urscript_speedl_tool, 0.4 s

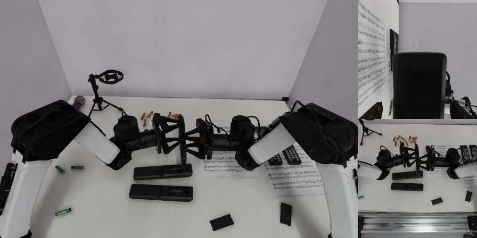R 28 532 502, -100 2 2, -2 -100 1, 48. L 13 535 554, 94 1 33, 1 -100 1, 78. Camera 670, 1 65 76, 100 -2 0

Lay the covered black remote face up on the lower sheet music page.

speedl(in_tool([0.000, 0.001, 0.001, 0.01, 0.00, -0.01]), a=5) # right
rq_move(156) # right
speedl(in_tool([0.000, 0.037, -0.024, -0.06, 0.00, 0.03]), a=5) # left
rq_move(44) # left
